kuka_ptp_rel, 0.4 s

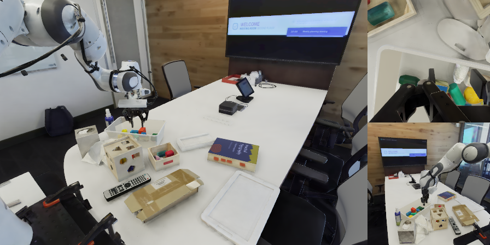R joints 26 54 -2 -85 2 138 -19, 639 299 159, -2 0 -100, -66 76 1, 51. Camera 79 -489 643, 69 57 -45, 63 -78 -2

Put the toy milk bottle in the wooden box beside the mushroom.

PTP_REL {A1 2.85, A2 3.82, A3 -0.74, A4 6.58, A5 0.97, A6 -4.25, A7 7.41}
GRIP(50.8)
